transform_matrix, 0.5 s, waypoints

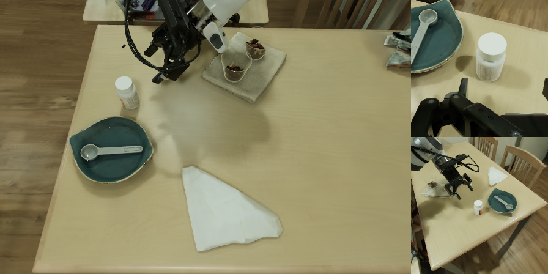R 482 -51 107, 24 -73 -64, -95 -32 0, 88. Camera 946 76 641, -45 2 -89, 1 100 2
matrix: 0.205 -0.949 0.241 0.482 -0.612 -0.316 -0.725 -0.051 0.764 0.001 -0.645 0.107; gripper: 0.088

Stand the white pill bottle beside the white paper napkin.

matrix: 0.226 -0.937 0.265 0.517 -0.603 -0.348 -0.718 -0.120 0.765 0.002 -0.644 0.040
